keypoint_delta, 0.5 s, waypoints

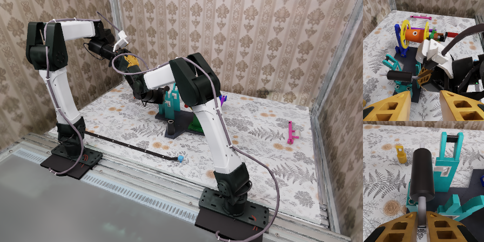R -99 464 845, 28 54 80, 95 -2 -31, 7. L -195 326 857, 89 43 -17, -17 -3 -99, 30. Camera 598, 0 58 82, 100 0 0

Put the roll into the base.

R494509498512490502498491505 L500500500499500497500500506
